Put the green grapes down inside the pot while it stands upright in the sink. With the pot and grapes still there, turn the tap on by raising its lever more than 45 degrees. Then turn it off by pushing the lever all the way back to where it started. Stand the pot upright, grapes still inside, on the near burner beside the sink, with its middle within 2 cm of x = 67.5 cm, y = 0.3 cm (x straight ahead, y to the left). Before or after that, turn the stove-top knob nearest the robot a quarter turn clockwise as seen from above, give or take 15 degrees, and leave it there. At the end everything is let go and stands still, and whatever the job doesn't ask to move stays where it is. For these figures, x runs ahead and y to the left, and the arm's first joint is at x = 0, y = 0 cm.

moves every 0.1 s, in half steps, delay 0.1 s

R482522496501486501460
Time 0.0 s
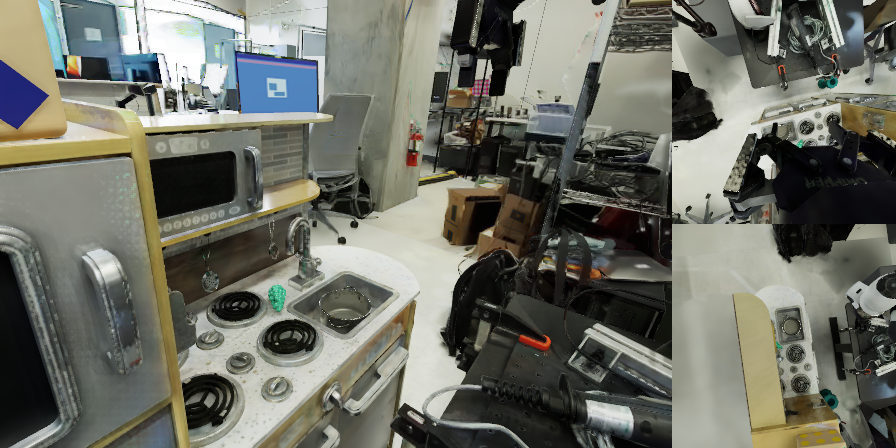C522 R551506383500599487425491435088e612410293

R463546489501474501460
R456554488501470501460
R446566487501466501460
R443572490501462504463
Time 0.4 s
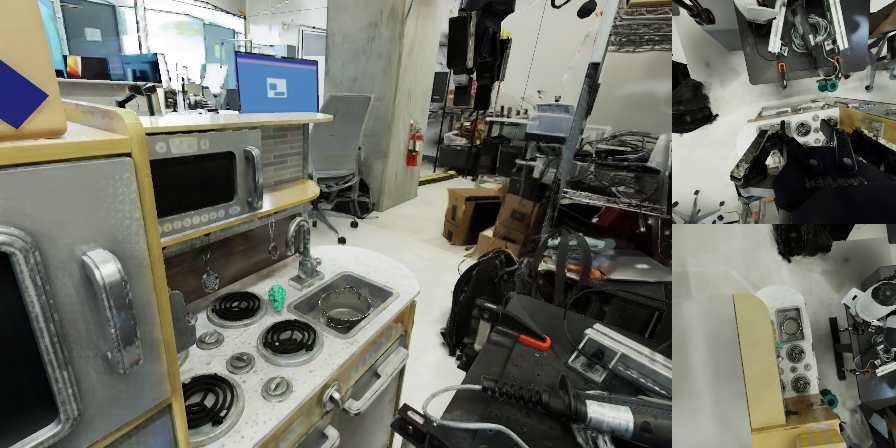C522 R546512381502599487433492426055e609410295

R450562491501464504473
R448564491501462504483
R443566490502460507493
R449558490502466507500
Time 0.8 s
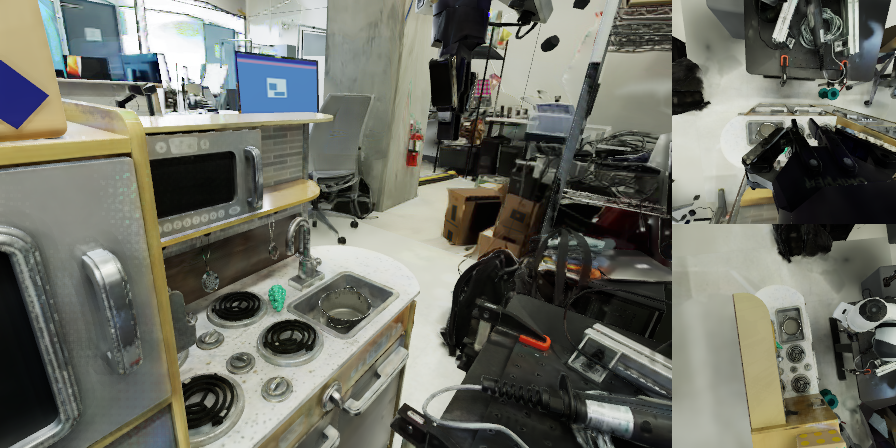C522 R539521380504599488446492416028e605411298

R446562487502464507500
R443566487502462507500
R447558488500466506500
R445562488500464506500
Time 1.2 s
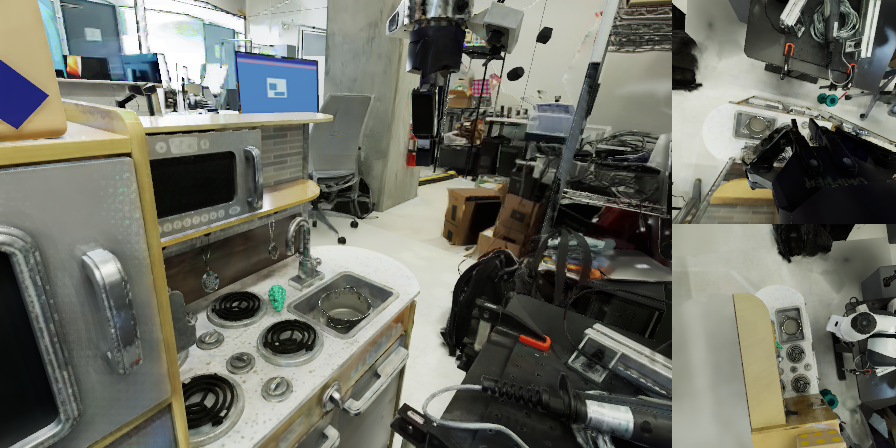C522 R532530378504599490462492408028e599412302

R442566488500460506500
R446558492500464506500
R442562491500464506500
R438564493500462506500
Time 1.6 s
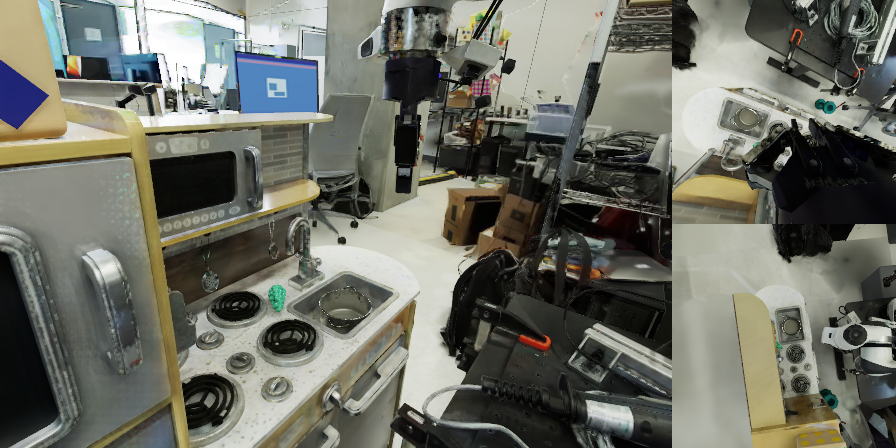C522 R525540375505599491480492402028e593414305

R443556495500466506500
R439560494500464506500
R435564496502460507500
R441558495502466507500
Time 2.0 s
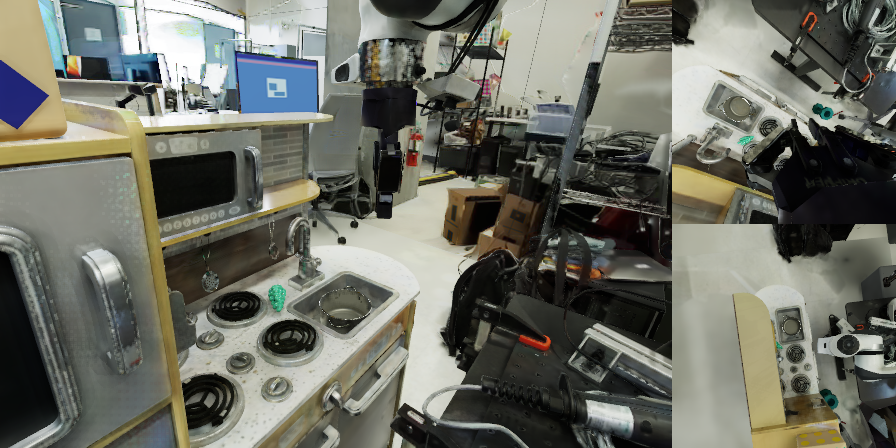C522 R518549373505600492498493400028e586417309

R438562495500464506500
R435566496500462506500
R441558498500466506500
R436562497501464504500
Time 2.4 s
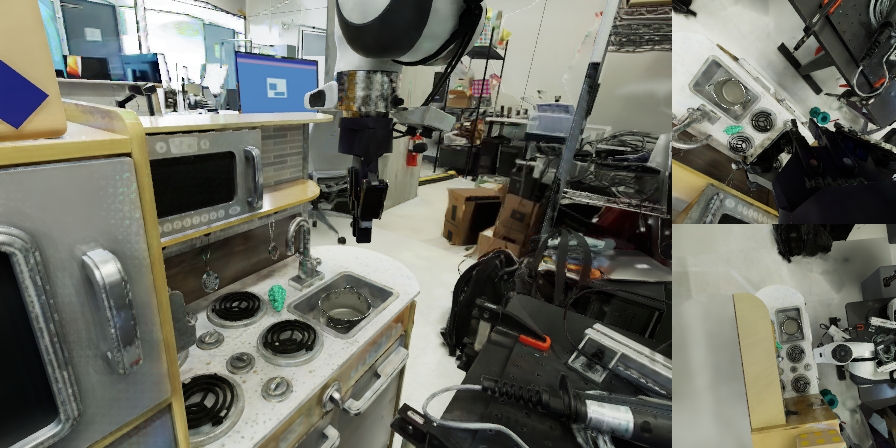C522 R510558371505600494516493402028e579421313

R435568496501460504500
R441558498501464504500
R439564500503462503500
R438568501504460504500
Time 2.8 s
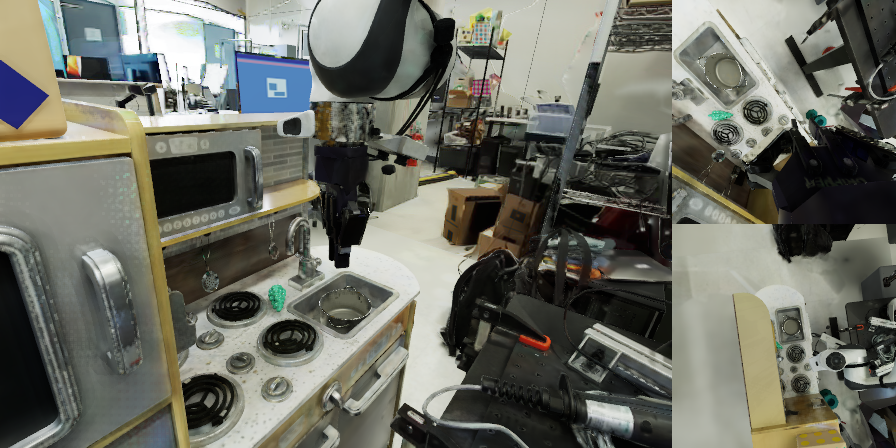C522 R502567368504600494533493406028e572427316

R442560502504464504500
R442568500504462504500
R439572500504460504500
R443566501504462504500
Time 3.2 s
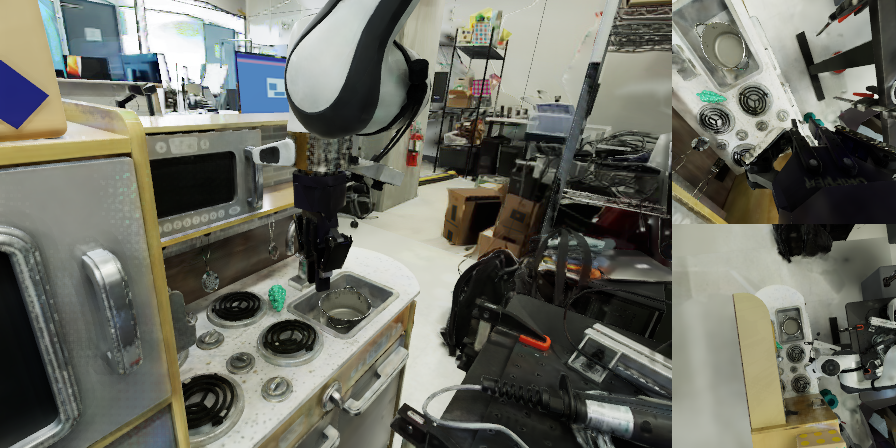C522 R494577366503600496552495415028e565434320

R443574501503460503500
R445578502504458504500
R451570505504462504500
R453574505504462504500
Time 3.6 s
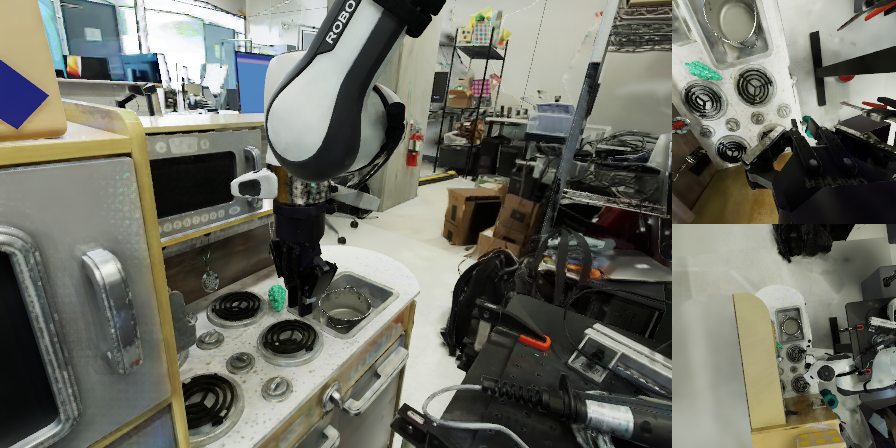C522 R489586365503600497565496424028e560440323

R458572506503462503500
R461566506503464503500
R468548508501474504500
R472542509501478504500
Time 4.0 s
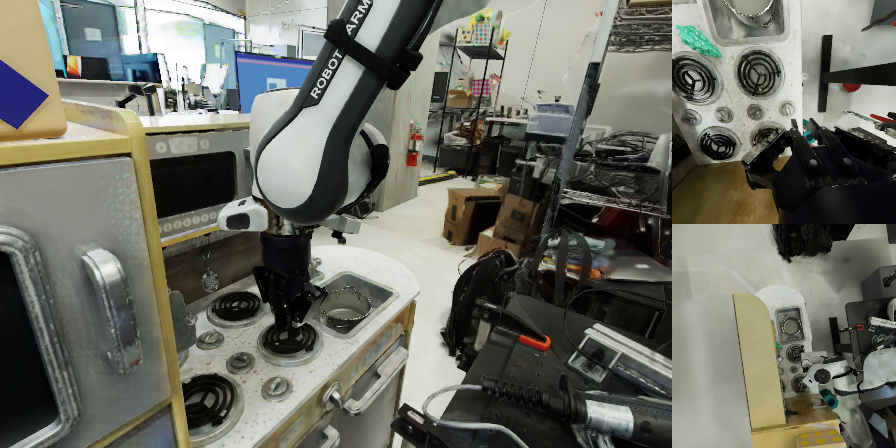C522 R484596364503600498577497436028e555448326

R476536510501480504500
R479534510503480503500
R482530510503482503500
R483528509501484504500
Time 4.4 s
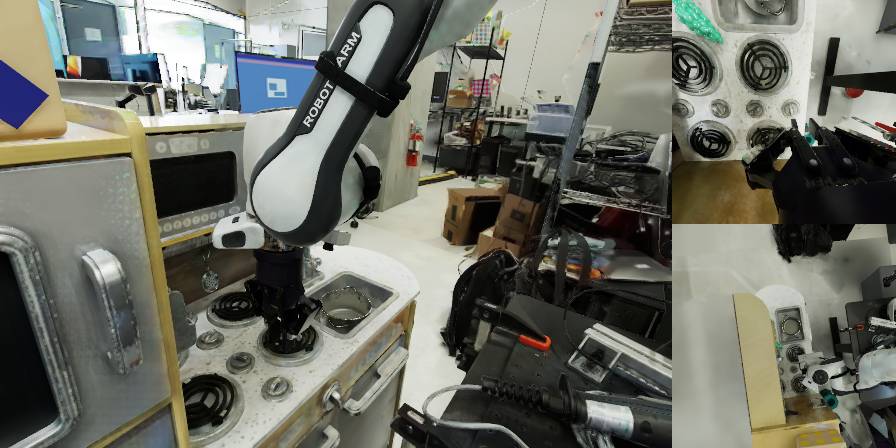C522 R482601364502600499582497443028e553452328

R483526509501486504500
R486524509501486504500
R486522509501486504500
R486520509501488504500
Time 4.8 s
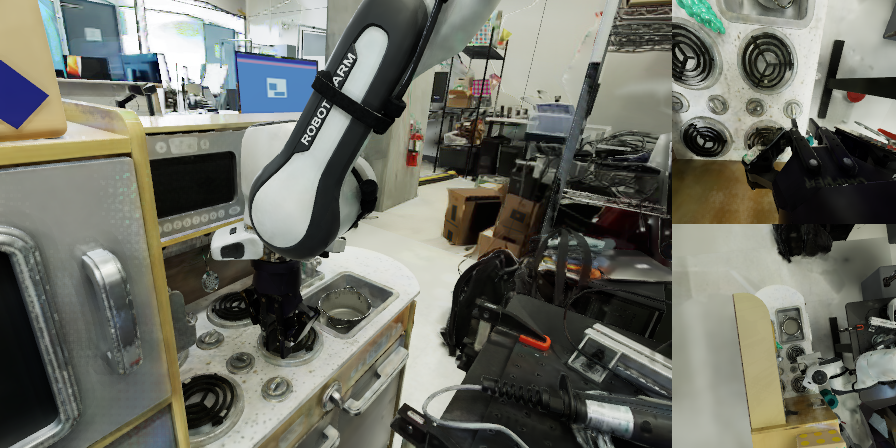C522 R481605364502600499586498449028e551456328

R489514509501490504500
R490508507501494504500
R492504509
R492502509
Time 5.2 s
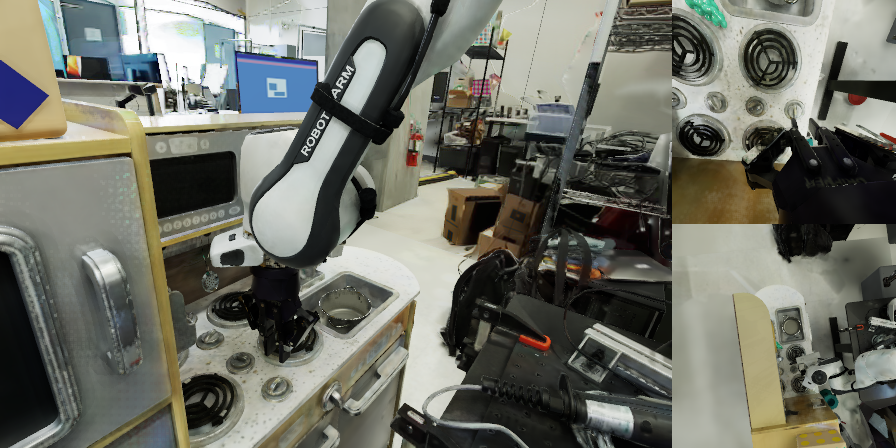C522 R481607364501600500587499450028e551457329

R493502507
R493502507
R494502506
R496502504
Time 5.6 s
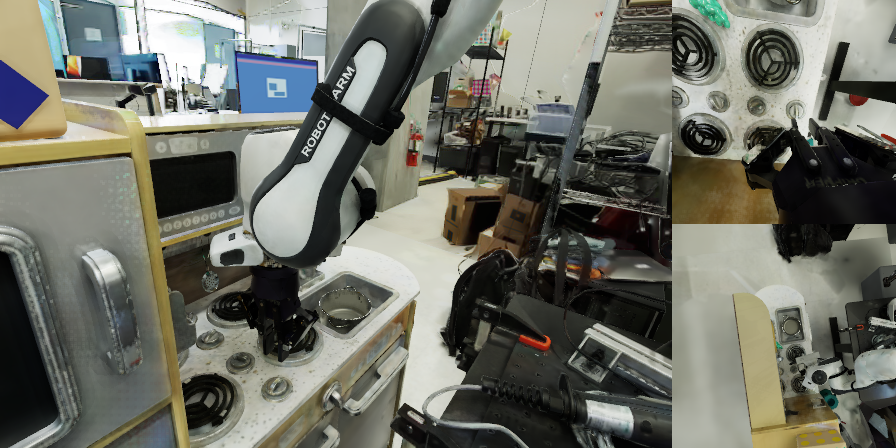C522 R480607365500600500587500451028e551457329

hold
hold
hold
hold
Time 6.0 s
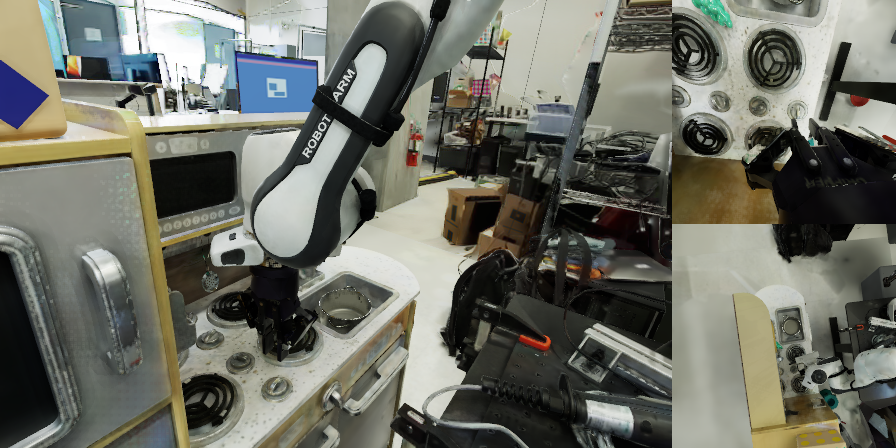C522 R479607365500600500588500452028e551458330

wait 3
R501522499
R501540499
R500542500
R500548503
R499546504
R497540506
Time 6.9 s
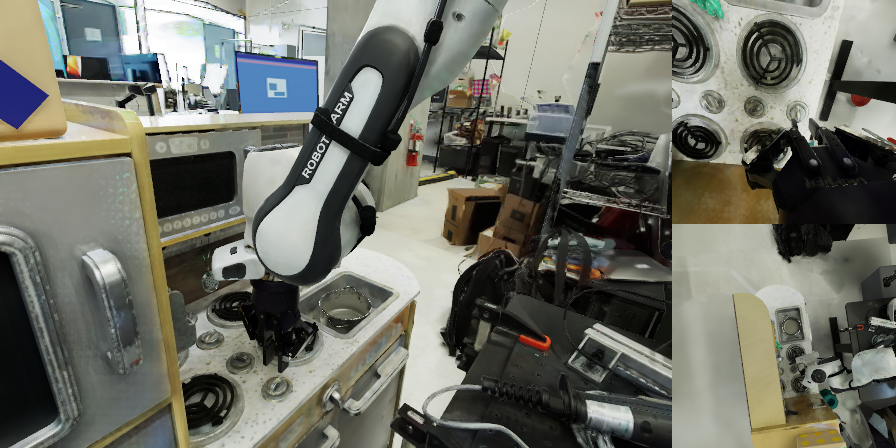C522 R480614364500600499588500452028e550462331

R499530507
R499526507
R500522508
R500520508
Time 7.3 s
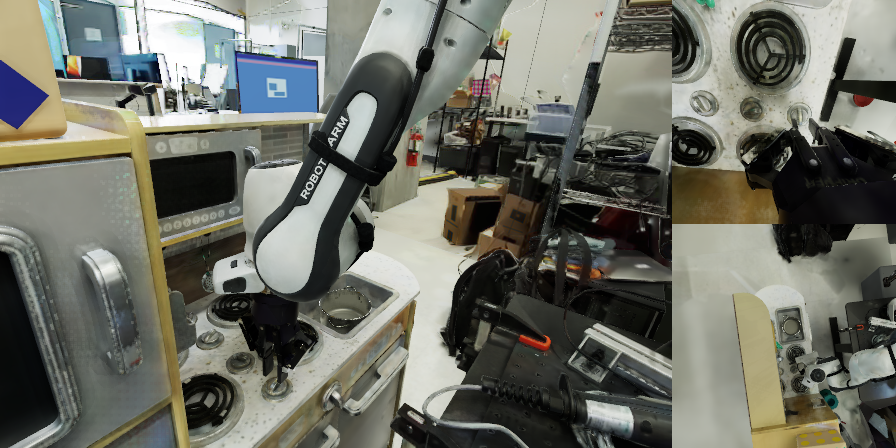C522 R480618364499600499588500452028e548466332

R500520508
R500518508
R502516507
R502514507
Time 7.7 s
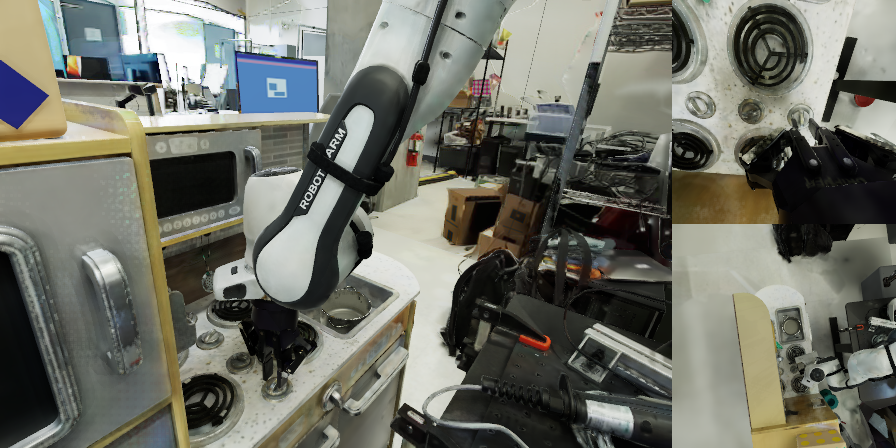C522 R479620364499600499588500452028e548468332

R502510507501500499472
R502506507503500497472
R502504507503500497475
R503502506503500497486
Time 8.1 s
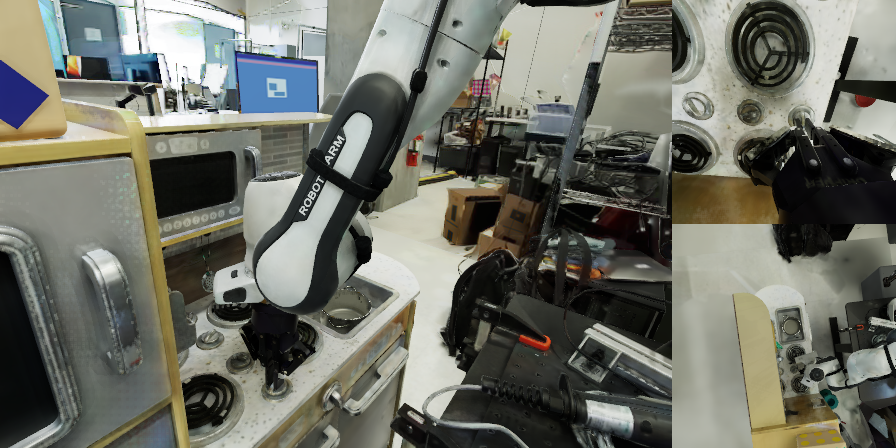C522 R480622364500600499588500452009e548469332

R503496506503500500491
R503496506503500500491
R503496506503500500491
R503496506
R503496506
R503496506
R503496506
R503496506503546500491
R503496506501590499491
R503496506501626499491
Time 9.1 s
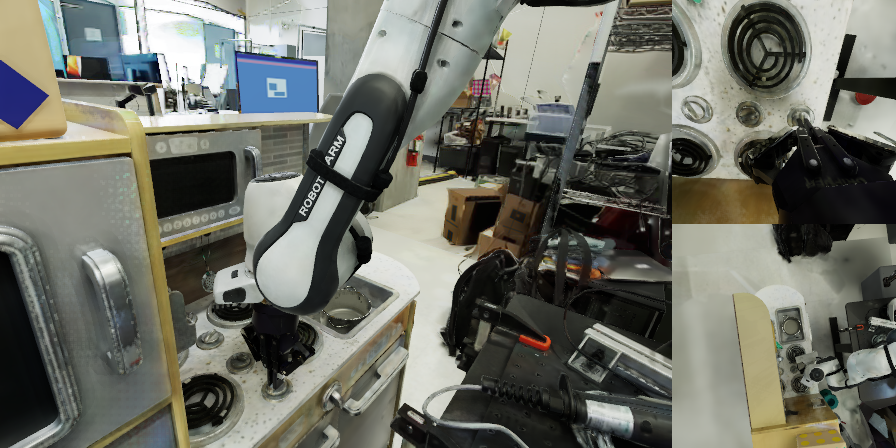C522 R480622364500600498583499444009e547469332

R503496506503644497491
R504496504504650496491
R504496504504654496491
R504496504504654496491
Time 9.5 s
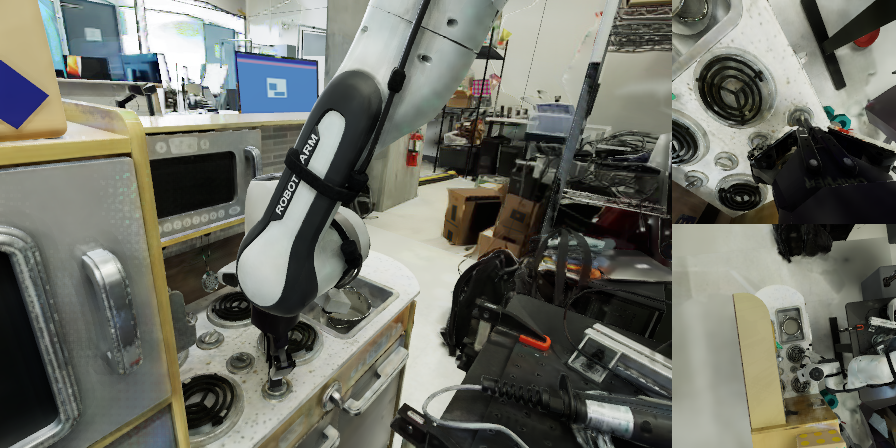C522 R479622364500600498527498404009e544469326

R506496503503656497491
R504496501503610497491
R504496501503566497491
R504496501501532499491
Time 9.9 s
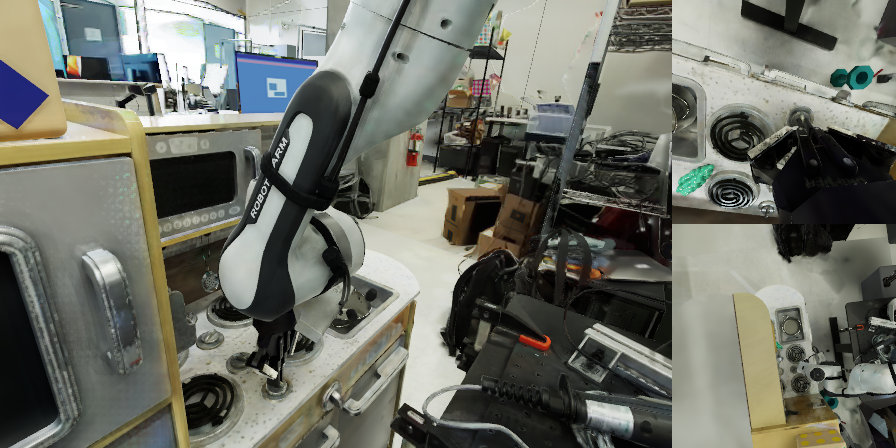C522 R479622364499600499462499407009e540469320

R504496501501518499491
R504496501501512499491
R504496501501510499491
R504496501501508499491
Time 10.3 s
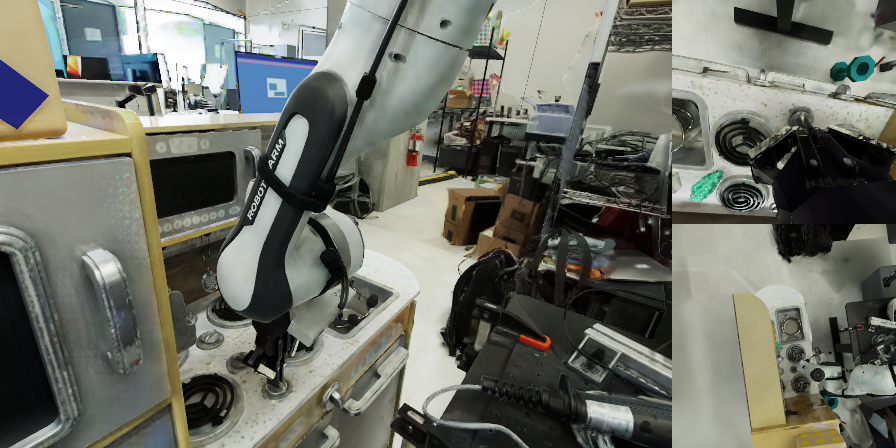C522 R480622364499600500454499411009e540469319

R504496501
R504496501
R504496501
R503496500
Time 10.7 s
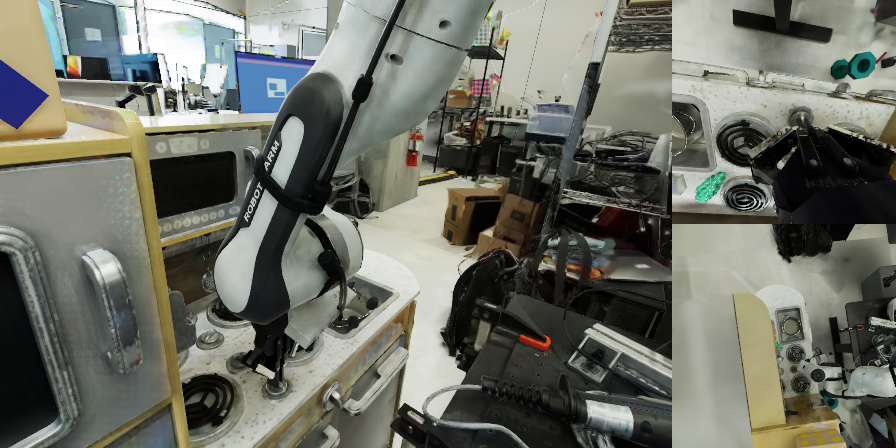C522 R480622364500600500452500412009e539470317

R503496500
R503496500
R504496499499498499519
R504496499499498499519
R504496499499498499519
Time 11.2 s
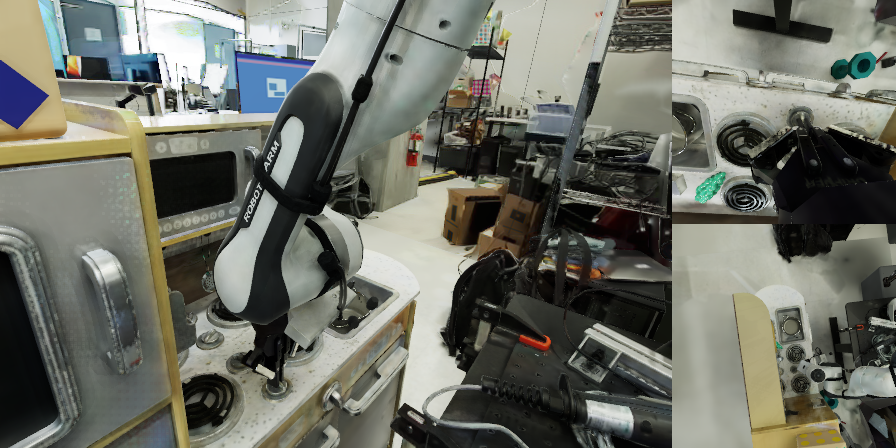C522 R480622365500600501452500412014e539470317

R503498494499498499509
R498498490
R497498489
R497498492
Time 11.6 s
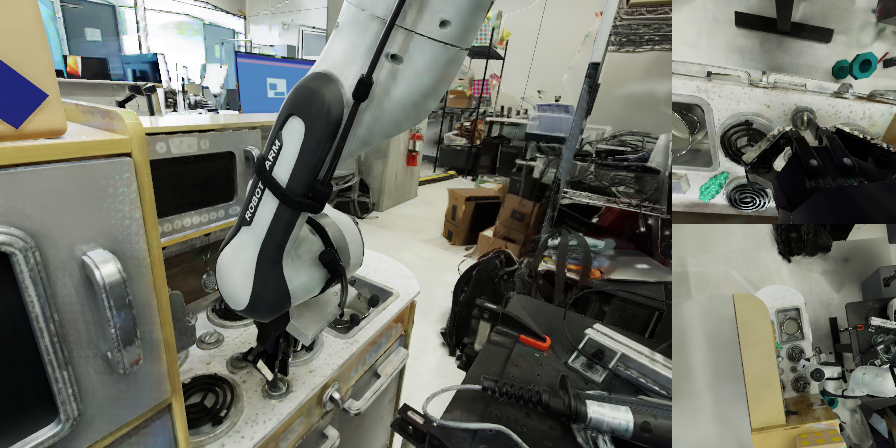C522 R480621365501600500452501412028e539469317

R500500494
hold
hold
hold
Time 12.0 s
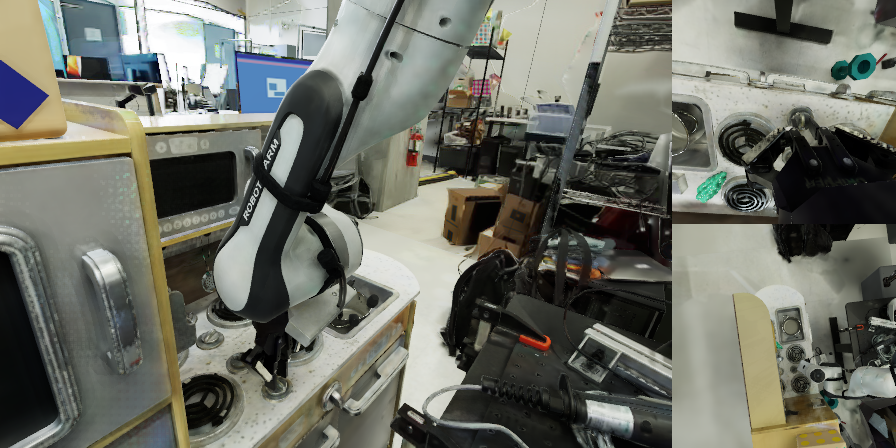C522 R480621364501600500452501412028e539469317

R497468511501504504528
R495436526506508506528
R492430554512520511526
R491434578519530515516
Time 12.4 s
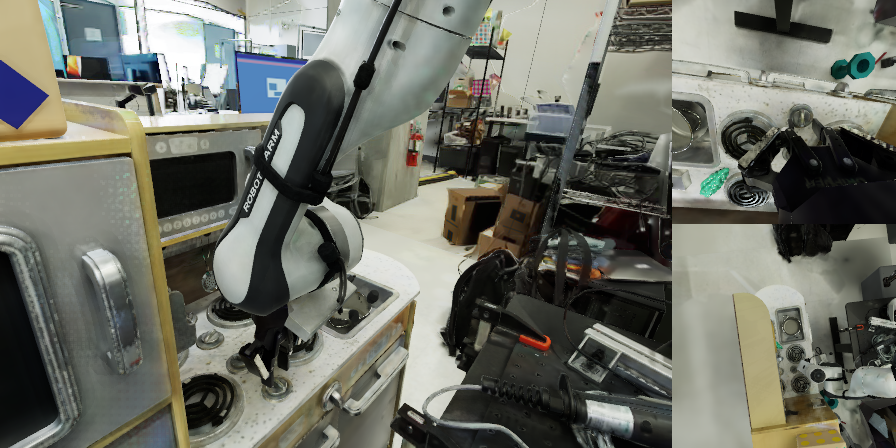C522 R479616367499600502450501413049e540466317

R496460565517528514507
R496476571519532515500
R493486577522536518500
R493492562517530514500
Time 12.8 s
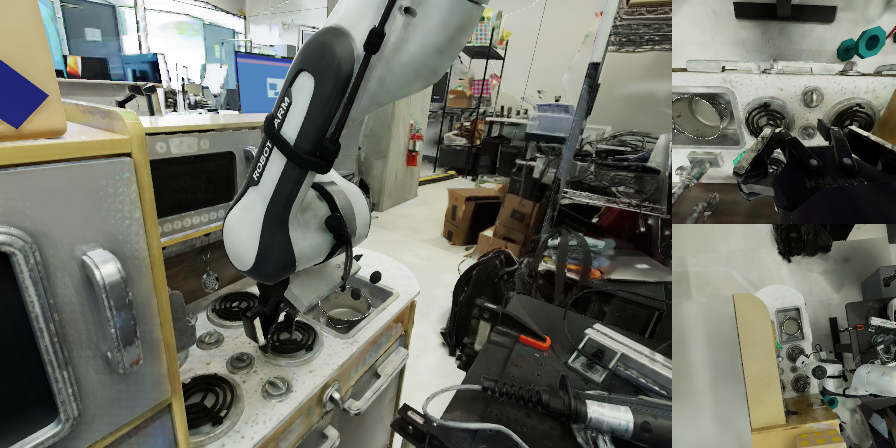C522 R478609377493599510439504421057e541462317

R489494572519532515500
R482498582523536517500
R481502568521530515500
R477512578523532517500
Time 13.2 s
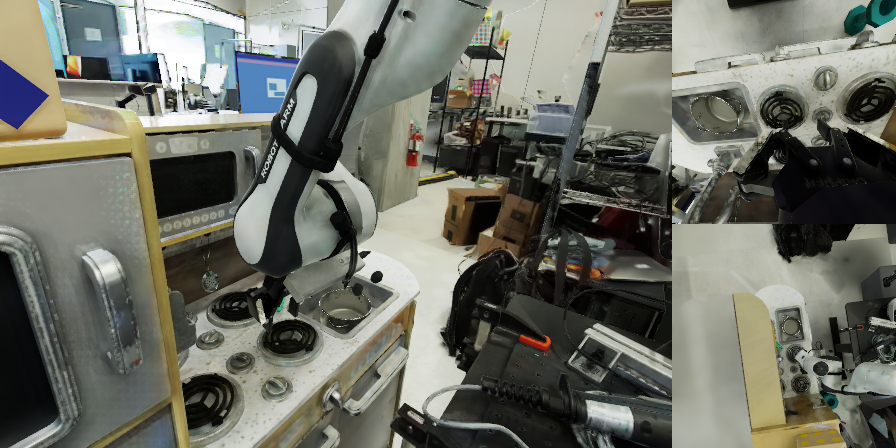C522 R479606387489598519428505431057e541463317

R473516588524534518500
R473518577521528515500
R472522587523530517500
R469526592526534519500
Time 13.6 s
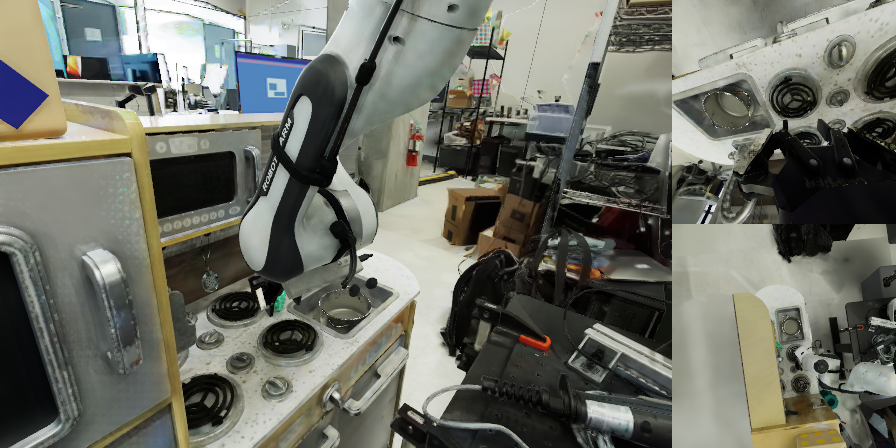C522 R478606397487595528419506442057e539468317

R470524580523528517500
R469526581523528517500
R467524577523526517500
R467522577523526517500
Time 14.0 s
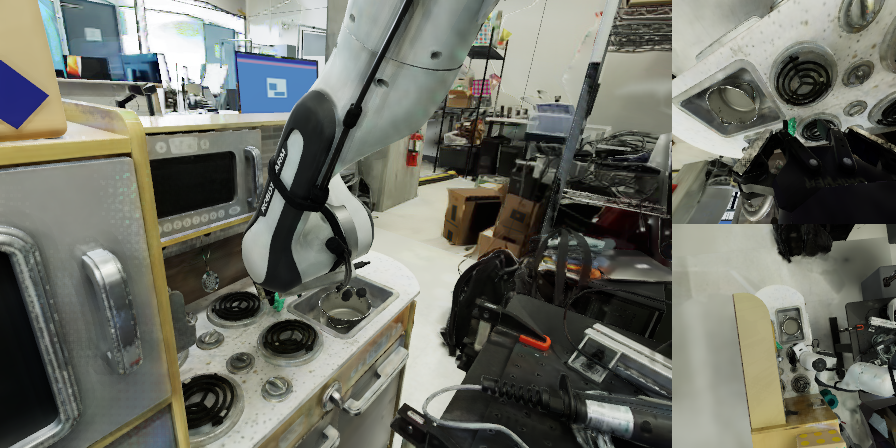C522 R477607407486591538411505455057e537475316

R469520559519518512500
R468520550516516512500
R470518546516514512500
R472516543516514512500
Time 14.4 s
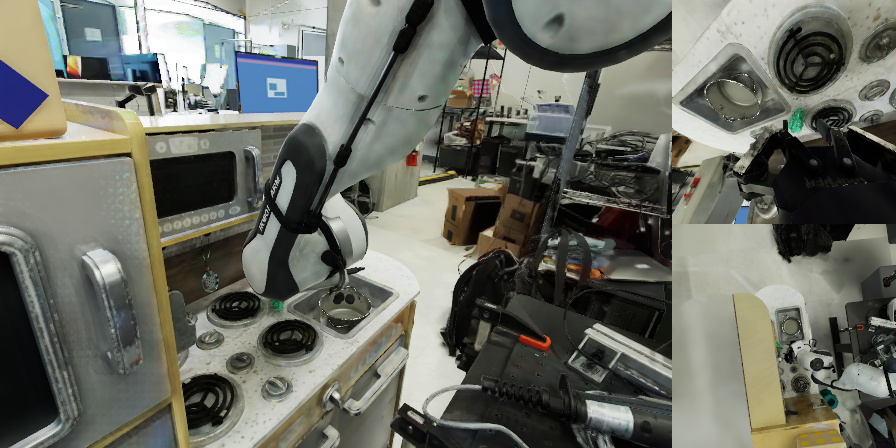C522 R476608414486589544407504462057e536481315

R474514539514512511500
R474516533513510510500
R474514530513508510500
R474514527513508510500
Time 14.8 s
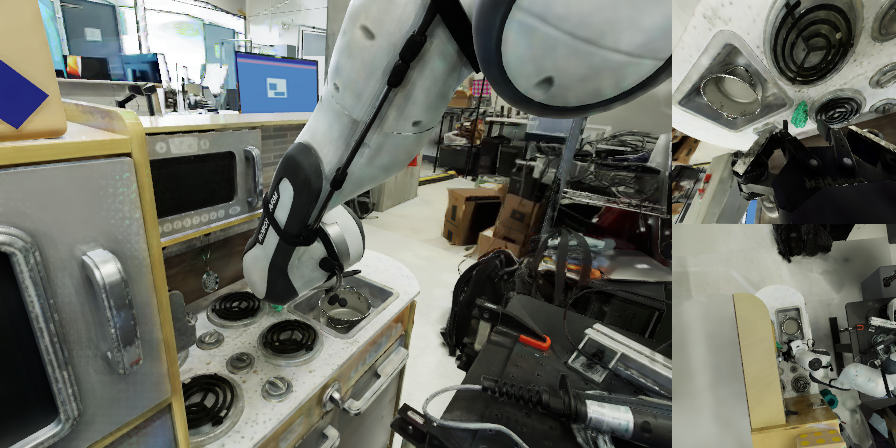C522 R475609418486587548405503468057e535486315

R475514526511508508500
R476514522511506508500
R478514515509504508500
R478514509507502507500
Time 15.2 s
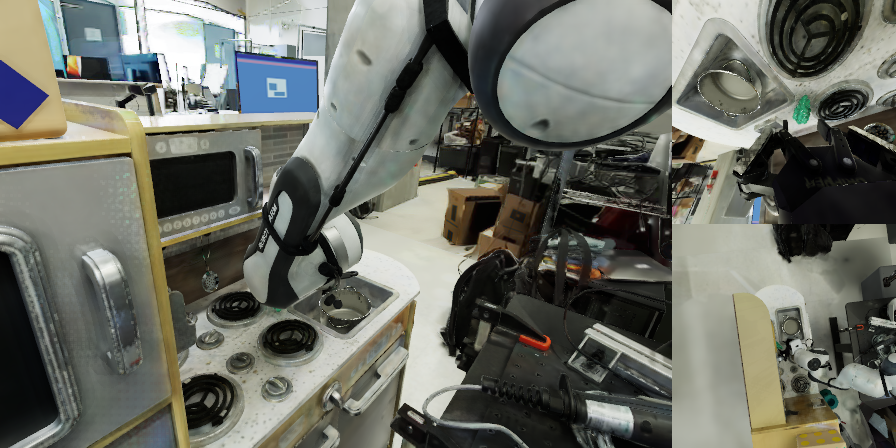C522 R475609422487585551404502472057e535490314

R477512506506500506500
R479510505506500506500
R480510506506500506500
R485512505504500504500
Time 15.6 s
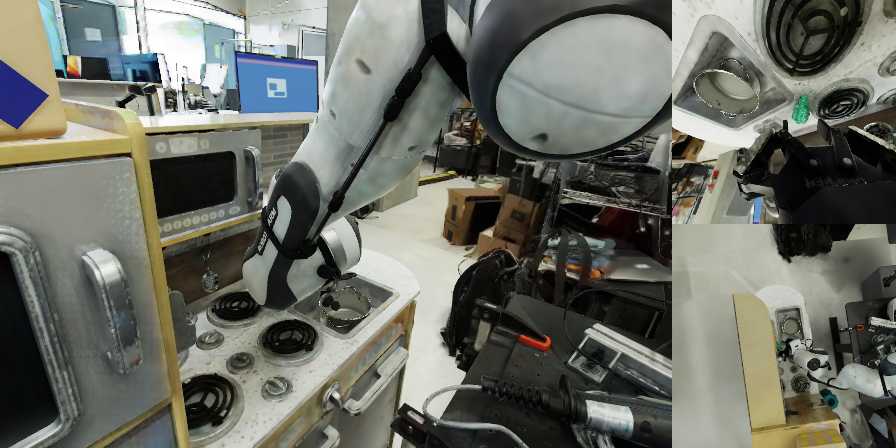C522 R474610422486584552404501473057e535492314

R489510503
R494506503
hold
hold
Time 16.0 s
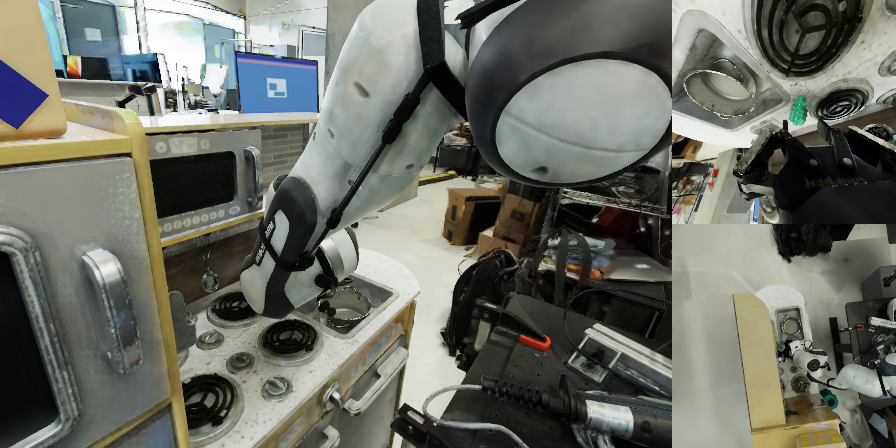C522 R472611422485583553404500472057e535494314

R500494500
R501496499
R503498497
R503498497
